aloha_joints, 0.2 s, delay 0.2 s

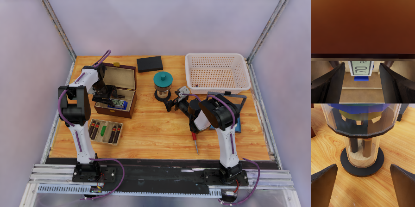R joints 27 126 39 86 -13 0, 416 -54 57, 77 64 -3, 64 -77 0, 84. L joints 1 120 91 -61 4 -81, 391 262 46, -1 -8 -100, 99 -15 0, 55. Camera -167 0 976, 50 3 -86, 2 -100 -2
[0.012, 2.101, 1.596, -1.070, 0.074, -1.410, 0.65, 0.466, 2.196, 0.675, 1.500, -0.229, -0.004, 0.99]

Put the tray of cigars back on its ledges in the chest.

[0.010, 2.057, 1.739, -1.261, 0.091, -1.408, 0.66, 0.466, 2.196, 0.675, 1.500, -0.229, -0.004, 1.00]
